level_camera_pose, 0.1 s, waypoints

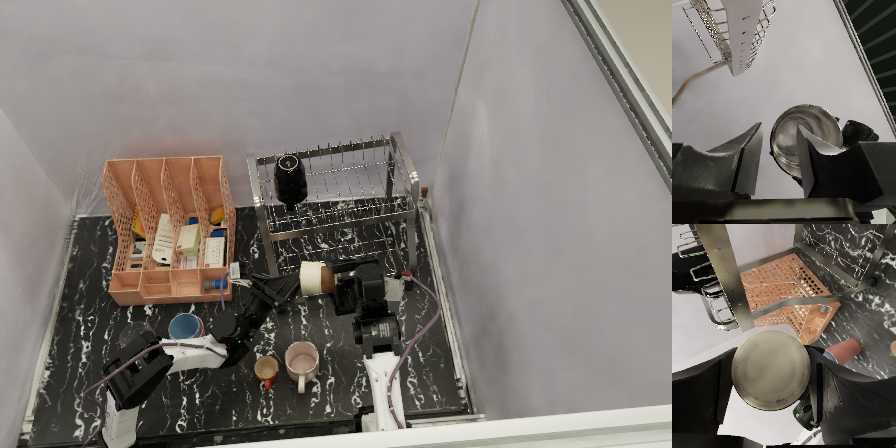R -6 1061 601, -27 51 82, 7 86 -51, 69. L -83 1083 617, 55 -50 67, -20 -86 -48, 33. Camera 1419, 0 82 57, 100 0 0
R499765400473551582507586449069 L479771404555450567480414452033

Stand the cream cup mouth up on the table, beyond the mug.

R499765400473551582507586449028 L482772405555453569485413453034
